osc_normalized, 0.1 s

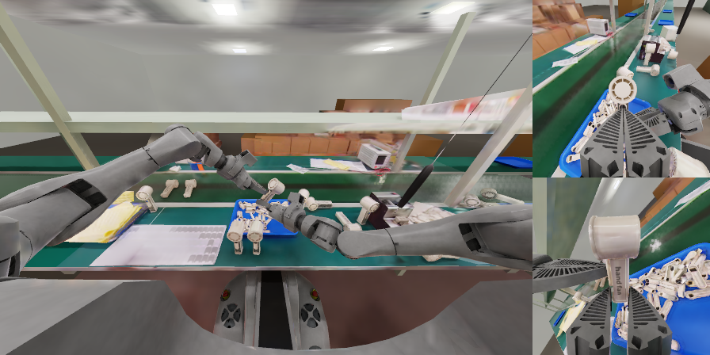R 313 46 140, 74 60 -29, 23 -64 -73, 39. L 322 31 204, 27 -64 -72, -92 -39 0, 0. Base. Camera -238 27 601, 87 0 -50, 0 -100 0

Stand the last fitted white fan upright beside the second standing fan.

[0.000, 0.000, 0.000, 0.000, 0.000, 0.000, 1.00, -0.003, 0.022, 0.039, -0.004, -0.008, 0.001, 1.00, 0.000, 0.000, 0.000]
